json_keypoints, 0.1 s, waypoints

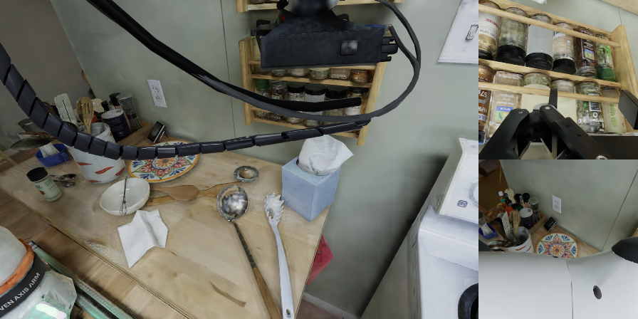R 502 -385 406, 68 28 -68, -37 93 1, 65. Camera 32 -528 525, 68 43 -59, 48 -87 -8
{"arm": {"points": [421.0, -417.6, 487.5, 518.1, -424.3, 405.3, 486.7, -344.9, 406.1]}}

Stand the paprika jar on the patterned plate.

{"arm": {"points": [426.5, -487.7, 485.4, 537.2, -486.9, 422.7, 504.2, -408.8, 422.8]}}
